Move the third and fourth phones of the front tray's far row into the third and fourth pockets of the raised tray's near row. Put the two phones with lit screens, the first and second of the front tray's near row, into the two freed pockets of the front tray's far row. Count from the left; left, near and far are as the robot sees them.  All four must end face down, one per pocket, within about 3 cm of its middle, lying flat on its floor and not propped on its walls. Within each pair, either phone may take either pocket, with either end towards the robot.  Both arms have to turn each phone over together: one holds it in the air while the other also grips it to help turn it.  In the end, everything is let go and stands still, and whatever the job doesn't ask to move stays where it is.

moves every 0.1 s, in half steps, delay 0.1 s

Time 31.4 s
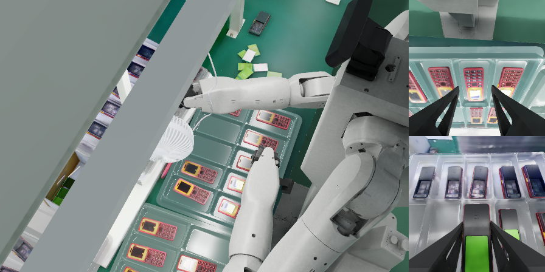C562 R450877477436569535547499588049e592851464 L541892403497600501463499407063e523824296

hold
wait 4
R500514502 L502516502500496500500
R500528502 L502530502500494500500
R501536504 L504540499500494500500
R501536506 L507540497500494500500
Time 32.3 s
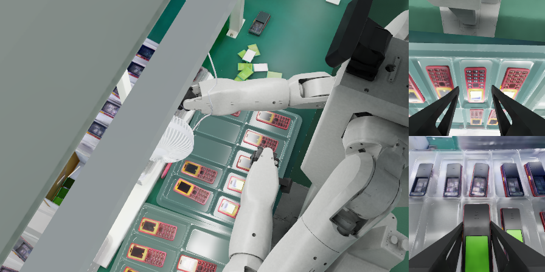C562 R450880477437569535547498588049e592851463 L540895404496600502466500406063e524825297

R500534508 L506538497
R497532507 L507536497
R497524507e498502490 L506528497
R497516507e500502488 L504520497
R499508506500500500514 L506510499500502498467
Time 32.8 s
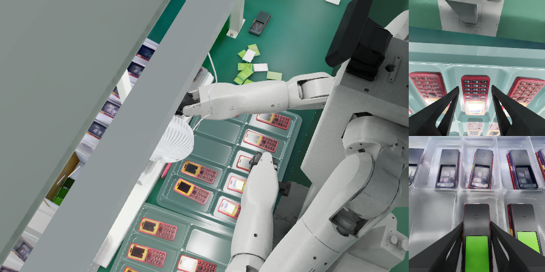C562 R450889477437569535546497589049e593851463 L540903404496600502468501405063e526827298

R498502498500500500511 L506504497500502498467
R498498500500500502508 L506502497500500498481
L504502497500500500482
L504502497500500500482
L506502497498500498482
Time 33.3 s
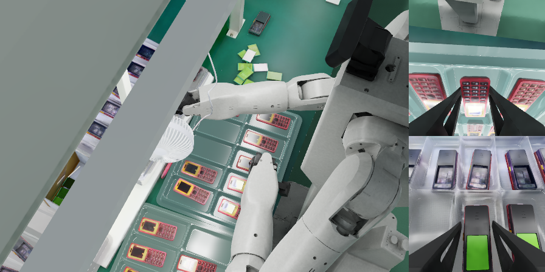C562 R450889478436569535547498588059e593851462 L540903404496600502468501405049e526827298

R502480500 L506482497
R504460497 L502462500
R507450495489498504500 L500460500507500497490
R510452498477498508500 L495464505517502495490
R530460496468498512509 L485468497519500494490
R546466487464496515509 L487466496521500492490
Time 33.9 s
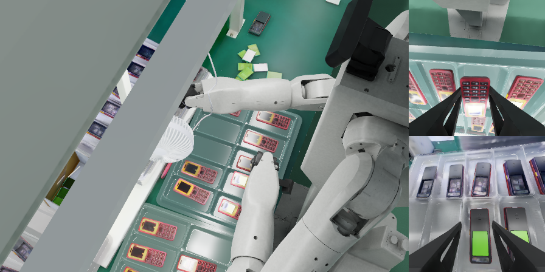C562 R450878476432569527545510589061e596852462 L542897405500600510467509406049e526824294

R563478486464496513505 L489462504525500491490
R569488487463496511500 L489464506525500491490
R568492483464496513500 L489468506523502492490
R568494481464496515500e584510515 L489470508523502492490
R570496481464496513500e587508520 L486470515523500492490
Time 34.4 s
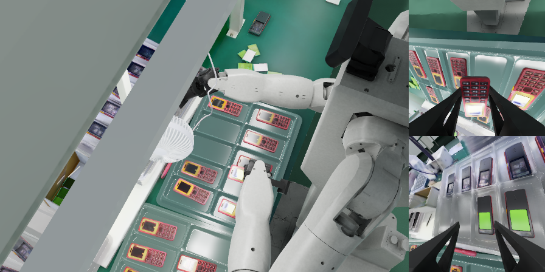C562 R464871472422563501538545581067e612857460 L540888409509594532468533412049e525816285

R570498493466496513500 L485472517522500490490
R570498493466498513500 L485474519522502490490
R568500485464498513500 L483476517523502492490
R569502479462496515500e587496506 L483476519525500491490
R569504479464496513500e586492512 L483480519523500492490
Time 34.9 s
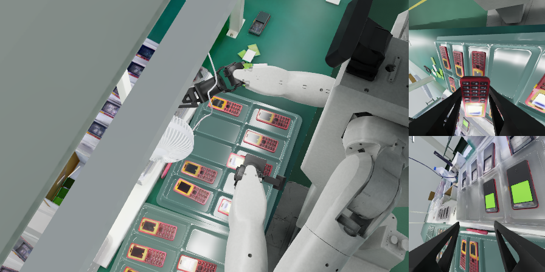C562 R479869468415548479527574561067e631858460 L539880415519582554470557423049e525811280

R573508488468496512500 L483482519523500492490
R569506489466498513500 L482482524524500489490
R568506483464498513500 L480482524522500490490
R567506479462496513500 L480484524523500492490
R567508477462496513500e569484501 L483482528525502491490e511514502
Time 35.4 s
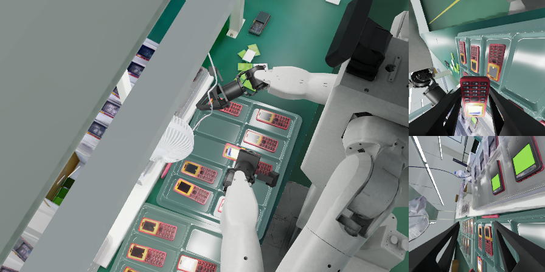C562 R495868464410526464513593534067e649856459 L535875422526566570476575439049e526810279

R567510477463496511500e567480508 L485484527525502491490e511518506
R569512487467496510500 L487488531524500489490
R568514483463496511500 L491490530522502490490
R567516477463496511500 L488486533524502489490
R561516476467496510500e547482503 L484486532523502492490
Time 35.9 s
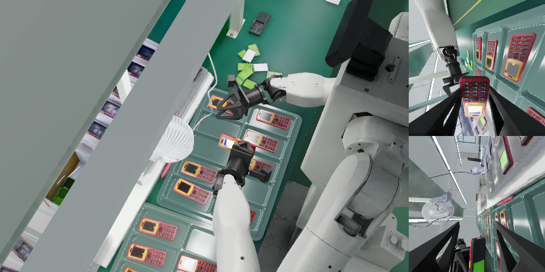C562 R511867458410499456498600502067e664852458 L532870429533546583483589458049e527813280

R540512484477498506500e532484520 L488492521515500495490
R531512482486496503500 L491494518511500496490
R525508491491500504500 L491492518513500495490
R522504488489500504500 L492488520514500497490
R521508484490500502500e517490513 L493490518512500498490
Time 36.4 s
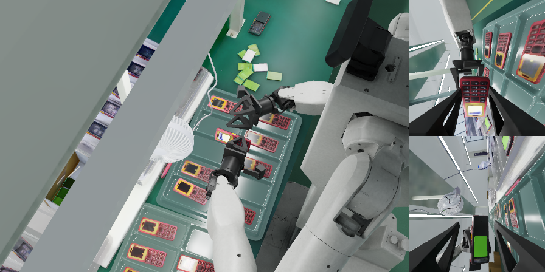C562 R519869453412485455491598484067e670849458 L529869433535532588487595470049e528817284

R514508489e513490524 L496496511506500497490
R506504491 L496496509504500497490
R498498502 L494494509506500499490
R495496495 L492492512508500499490
R492496489 L492494510508500499490
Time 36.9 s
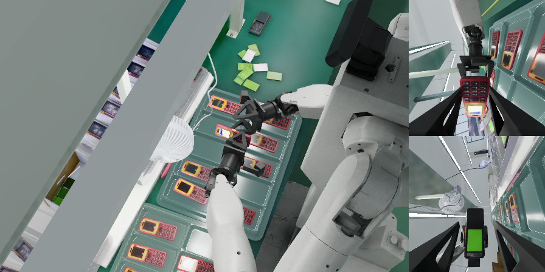C562 R521870450412483456491598481067e672848460 L529867436536525590490597477049e528819286

R492496487e496500509 L494494511508502499490
R496496491e498500511 L495496507
R498494498 L497498505
R500496508 L496496503
R499496506 L496496503
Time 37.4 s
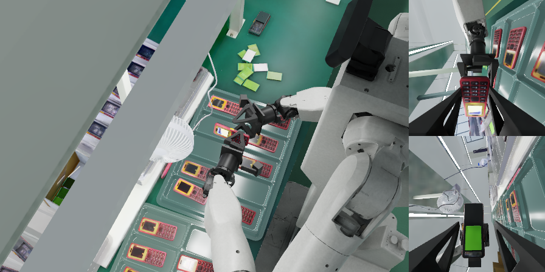C562 R521870447412483456492598480067e672848460 L528868437537522590491598480049e528820287

R498496502 L496496503
R498496502 L496496503
hold
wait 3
R484492491
R470484479
